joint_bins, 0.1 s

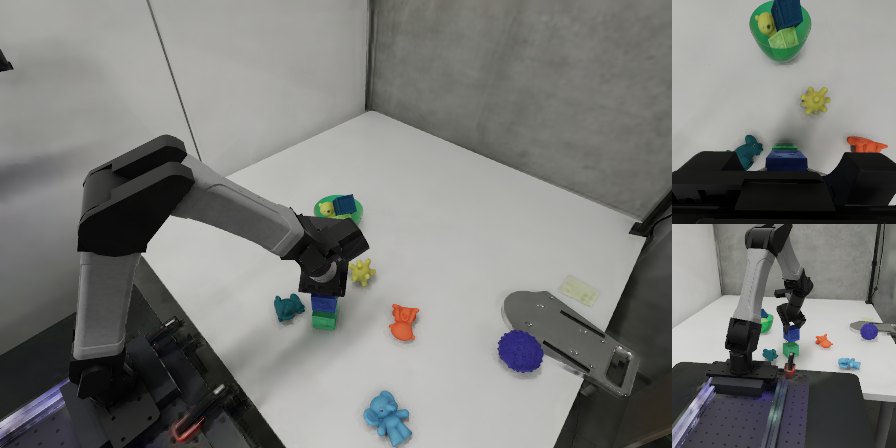R joints -19 118 69 -22 -26 -52, 394 -94 113, 43 31 -85, 60 -80 0, 44. Camera 108 -412 731, 52 51 -69, 70 -71 0

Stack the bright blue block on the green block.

126 128 120 141 126 129 0
